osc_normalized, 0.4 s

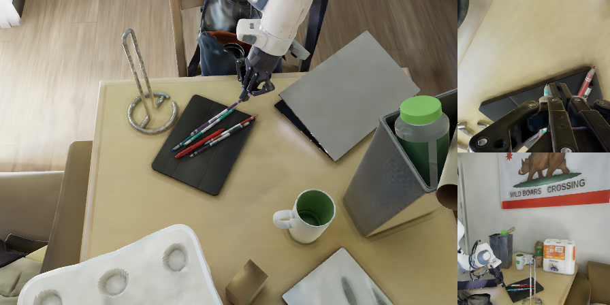R 638 67 56, 28 -29 -92, 69 72 -1, 6. Camera 1281 112 974, -45 -6 -89, -14 99 0

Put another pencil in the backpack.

[-0.456, 0.067, 0.309, 0.063, 0.222, -0.327, 0.99]
